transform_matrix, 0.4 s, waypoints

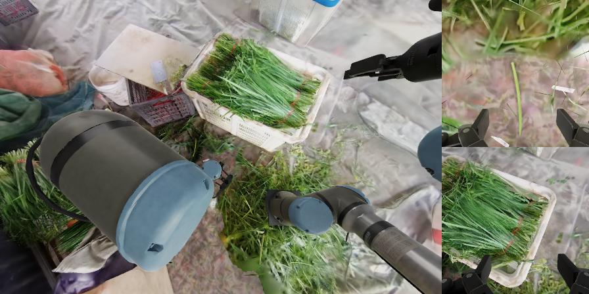R 378 -357 630, 50 2 -86, 0 -100 -2, 87. L 148 51 97, 0 0 -100, -82 57 0, 87. Camera 77 2 942, 28 3 -96, 4 -100 -2
right matrix: 0.865 -0.005 0.502 0.378 -0.016 -1.000 0.017 -0.357 0.502 -0.023 -0.864 0.630; gripper: 0.087
left matrix: -0.566 -0.824 -0.002 0.148 -0.824 0.566 -0.003 0.051 0.003 0.000 -1.000 0.097; gripper: 0.087

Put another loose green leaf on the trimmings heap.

left matrix: -0.492 -0.871 -0.002 0.154 -0.871 0.492 -0.003 0.073 0.004 0.000 -1.000 0.092
